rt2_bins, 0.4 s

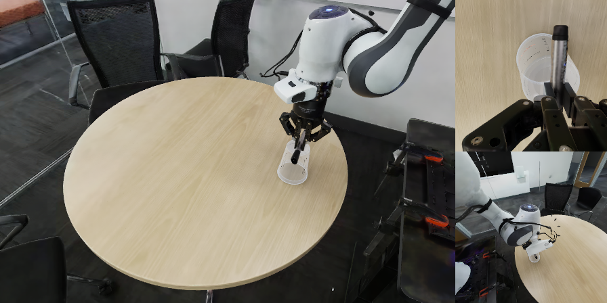R 470 2 130, -2 1 -100, -100 -1 2, 16. Camera 409 586 658, 31 -64 -71, -90 -43 -1

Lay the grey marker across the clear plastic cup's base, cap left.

0 128 128 128 128 128 128 255
